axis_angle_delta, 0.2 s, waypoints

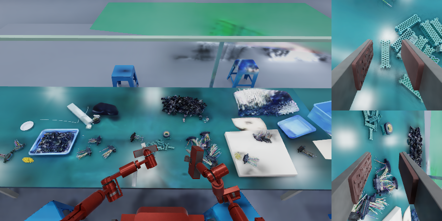R 472 -146 270, 74 23 -64, 67 -11 74, 31. L 606 161 72, 54 20 -82, 35 -94 1, 32. Camera -60 -13 1259, 67 1 -74, 1 -100 0

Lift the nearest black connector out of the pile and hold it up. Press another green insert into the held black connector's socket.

right position: 0.2 -0.2 -0.2; rotation: 0.52 0.30 -0.80 1.7; gripper: 3.2
left position: 0.1 0.0 0.0; rotation: 0.52 -0.51 0.69 0.3; gripper: 3.2
